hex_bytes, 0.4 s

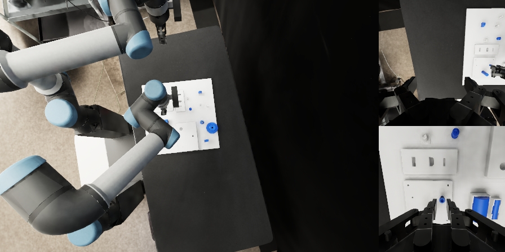R -128 1012 206, 0 100 0, 11 0 -99, 19. L -108 780 461, 0 100 0, 10 0 -100, 85. Camera 1081, 0 100 10, 100 0 0

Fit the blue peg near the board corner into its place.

CB162E80C8058057EBC60800800800800800800000
